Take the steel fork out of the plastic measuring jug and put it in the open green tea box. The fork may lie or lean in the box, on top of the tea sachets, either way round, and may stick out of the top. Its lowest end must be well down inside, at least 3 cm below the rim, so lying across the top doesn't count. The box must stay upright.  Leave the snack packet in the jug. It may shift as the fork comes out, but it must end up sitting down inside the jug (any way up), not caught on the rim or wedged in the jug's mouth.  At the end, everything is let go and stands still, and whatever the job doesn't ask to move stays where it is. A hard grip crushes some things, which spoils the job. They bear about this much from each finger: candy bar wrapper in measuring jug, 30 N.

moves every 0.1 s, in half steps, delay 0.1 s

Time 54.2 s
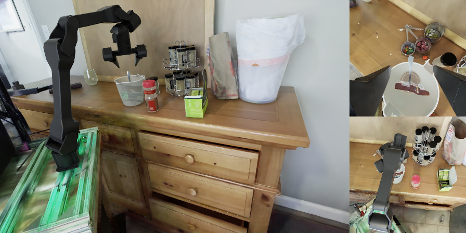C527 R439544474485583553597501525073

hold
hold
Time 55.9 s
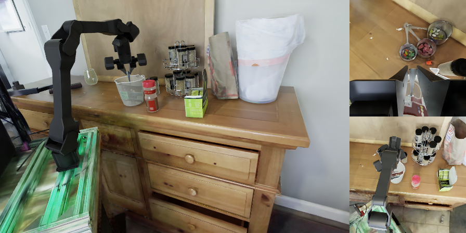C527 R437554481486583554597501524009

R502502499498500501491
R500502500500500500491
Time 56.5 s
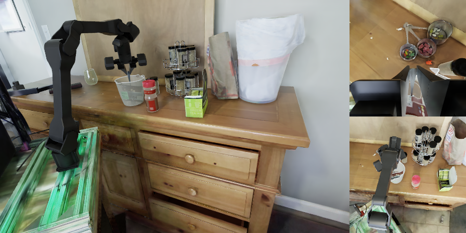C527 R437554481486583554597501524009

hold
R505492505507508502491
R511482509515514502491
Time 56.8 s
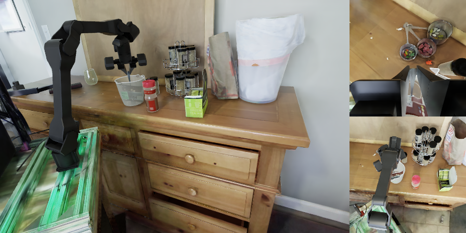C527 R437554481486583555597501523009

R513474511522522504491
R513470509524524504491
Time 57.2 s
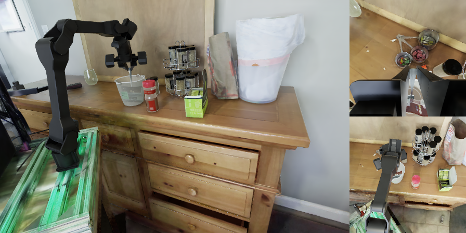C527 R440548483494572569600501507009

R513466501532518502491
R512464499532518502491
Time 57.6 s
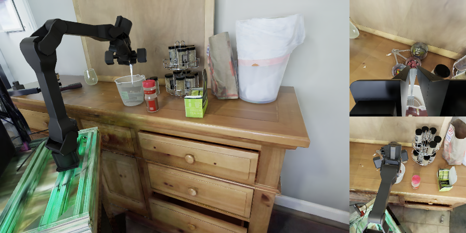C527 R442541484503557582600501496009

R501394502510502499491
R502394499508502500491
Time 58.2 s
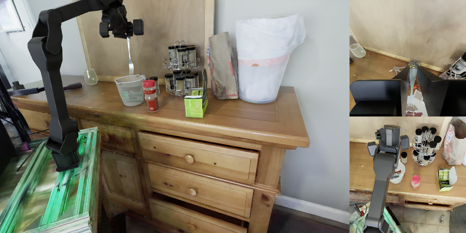C527 R446508482509552585599500490009

R600476425502532499491
R601492421502532499491
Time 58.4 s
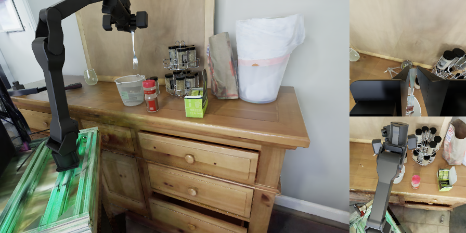C527 R456505474518551584598500479009

R603504420500532500491
R605504420502532499491
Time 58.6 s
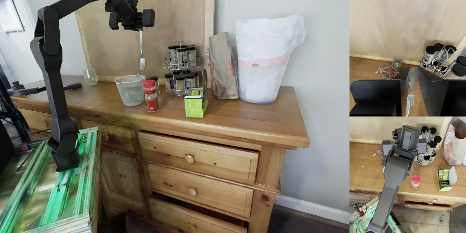C527 R467506466528551581595500467009

R605504422502530499491
R606508426502530499491
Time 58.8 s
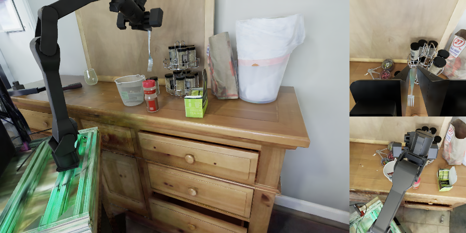C527 R478506458537550578590501457009

R609512429501528498491
R610516431502528499491
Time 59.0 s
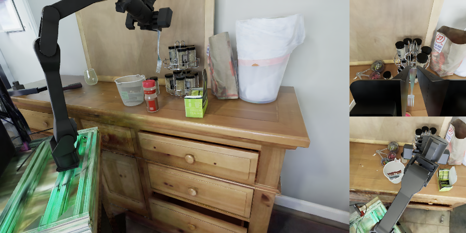C527 R489507451545550574586501448009

R611518435502526499491
R613518436502526499491
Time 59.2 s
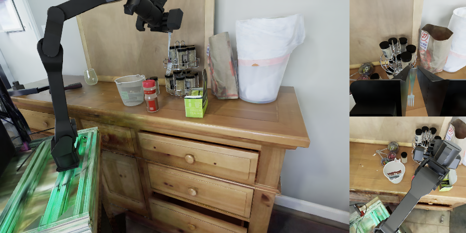C527 R500509444552549570580501440009

R610518439502524499491
R604518441500524500491
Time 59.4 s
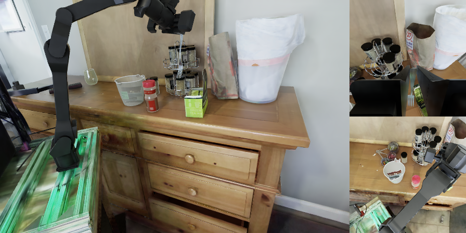C527 R511511438557549566575501434009

R581514453500518500491
R559510465502514499491
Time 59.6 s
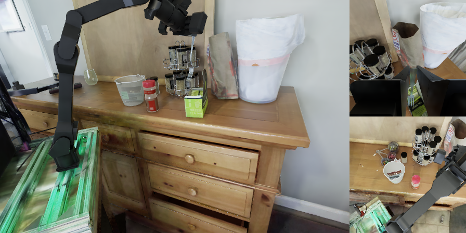C527 R520513432562549561570500428009

R529504484502506499491
R509500495
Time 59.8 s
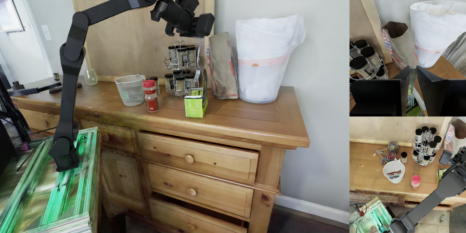C527 R524514430564549560568501426009

hold
hold
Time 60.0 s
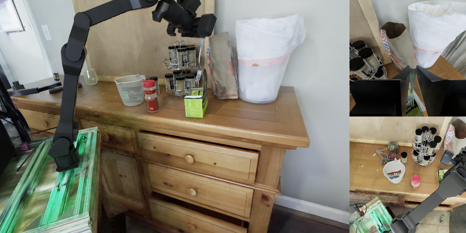C527 R524514430564549560568501427009

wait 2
R507524504495498505508
R511548509492496508500
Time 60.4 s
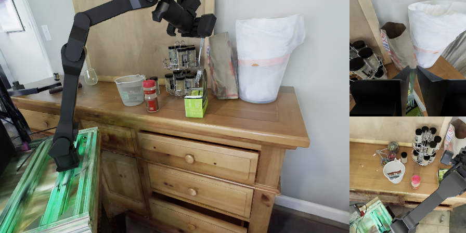C527 R524515431563549560568501427009

R512566515486492510500
R510574520484488511500
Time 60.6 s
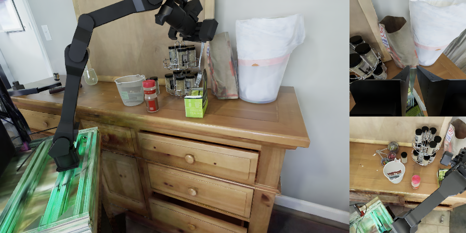C527 R525522432560554559570501429010

R501560520483486505500
R493546519482486501500
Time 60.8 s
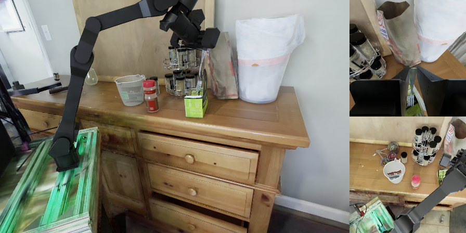C527 R526529434555560559573499432010

R484534517483484498500
R482532517482484496500
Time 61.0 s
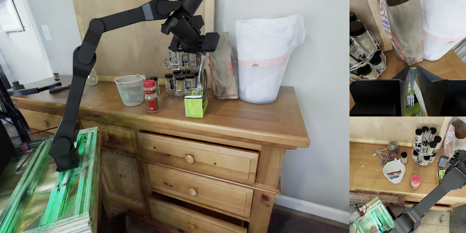C527 R524532436552563558577494437010

R482532517482484496500
R482528517482484496500
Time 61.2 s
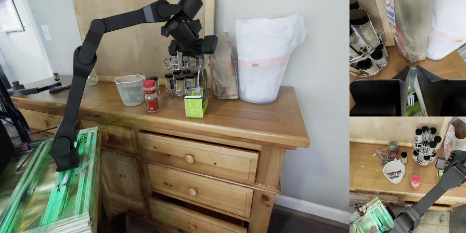C527 R522535437550566557580490441010

R482526517482482496500
R482530517484482496500
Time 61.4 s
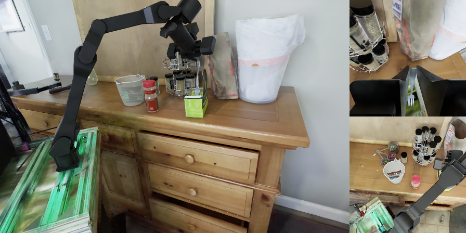C527 R520538439547569556584486447010

R482530517484484496500
R482532519482484496500
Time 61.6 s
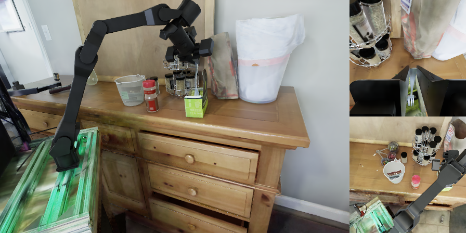C527 R518541440544571555587482453010

R498528523489490497500
R511530526493494498500
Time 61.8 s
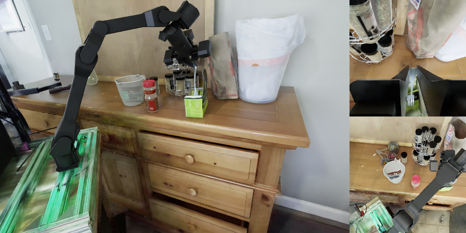C527 R517544443542573553589479459010

R518528528
R519526526
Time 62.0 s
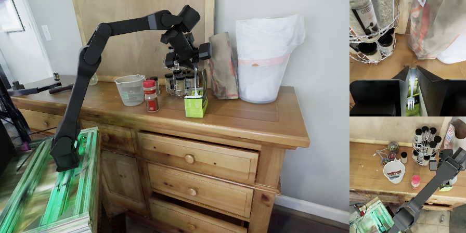C527 R519546445543573553589478459010

R519526524
R517524524
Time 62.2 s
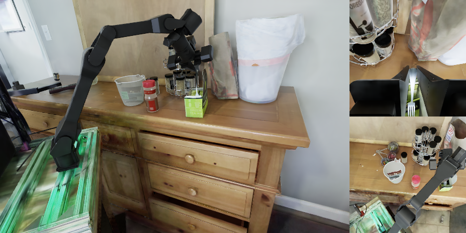C527 R521549448543573553589478460010

R510514514
R504506507
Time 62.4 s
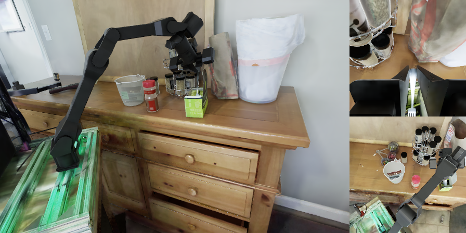C527 R522551450542574553589478460010

hold
hold
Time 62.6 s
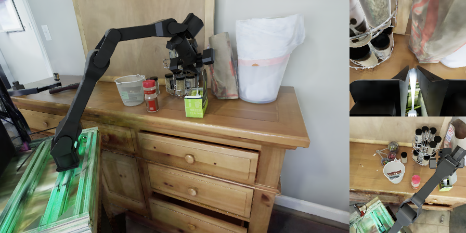C527 R522551450542574553589478460010

hold
hold
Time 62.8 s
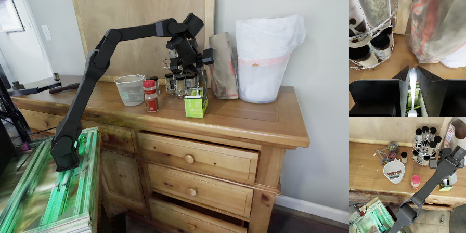C527 R522551450542574553589478460010

R500500500502500499514
R500500500500500500514
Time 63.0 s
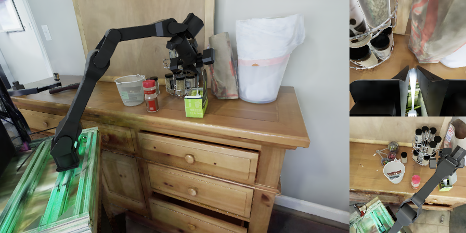C527 R522551450543573553589478460015

R498502501501500502508
hold
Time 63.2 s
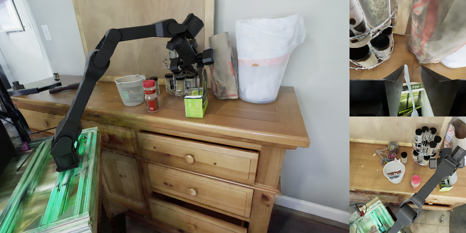C527 R522551450542573553589478460023

hold
hold
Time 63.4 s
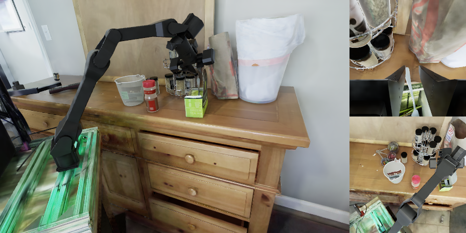C527 R522551450542573553589478459023

hold
R485476492503506503500
R472452481506510507500
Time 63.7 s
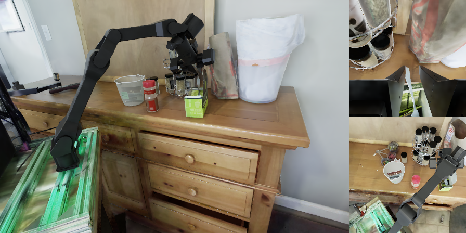C527 R521550449542574553589479459023

R449428466511516511523
R434420456514520515523
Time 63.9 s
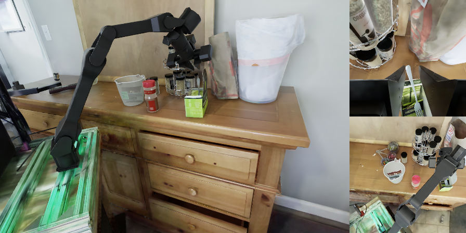C527 R517543446543573553587483453035

R424418450515522517537
R420422449513522517524
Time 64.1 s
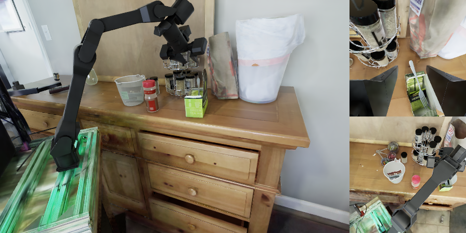C527 R509534442543572554583491446058

R435438458512518513528
R452454467509514510510
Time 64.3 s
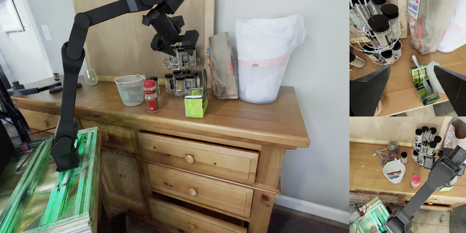C527 R502526437544572554579497439079

R477480483504508507507
R493494496
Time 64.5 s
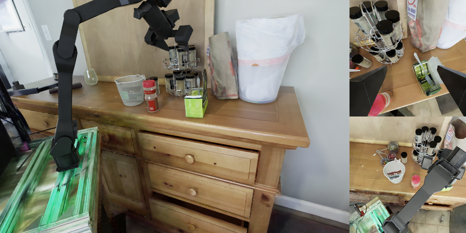C527 R499524435543572554578500437085

hold
hold
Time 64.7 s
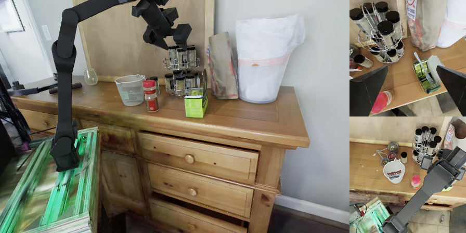C527 R499524435543572554577501437085

hold
hold
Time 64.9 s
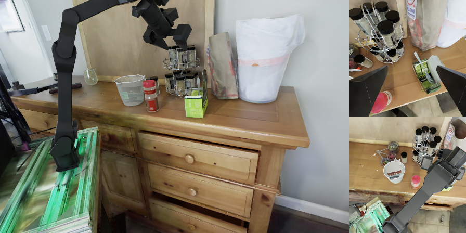C527 R499524435543572554577501437085

hold
hold
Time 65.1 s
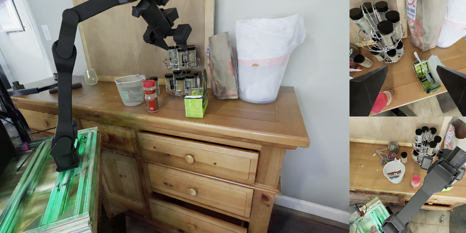C527 R499524435543572554577501437085

hold
hold
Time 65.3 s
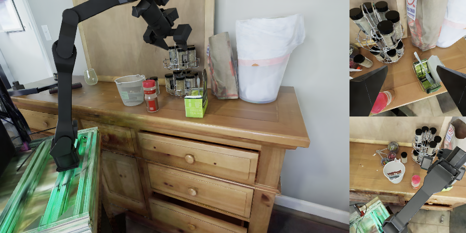C527 R499524435543572554577501437085

hold
hold
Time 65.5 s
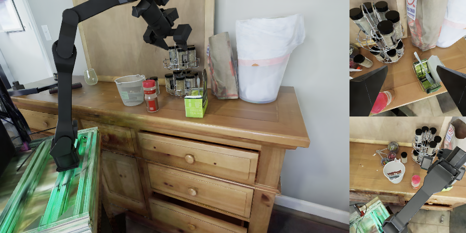C527 R499524435543572554577501437085

hold
hold
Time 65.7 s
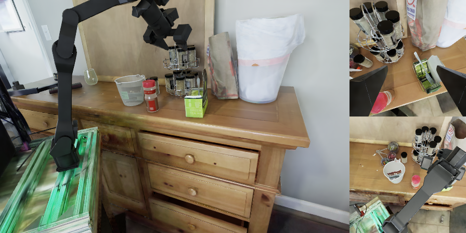C527 R499524435543572554577501437085

hold
hold
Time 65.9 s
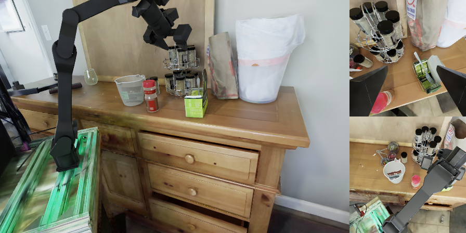C527 R499524435543572554577501437085

done
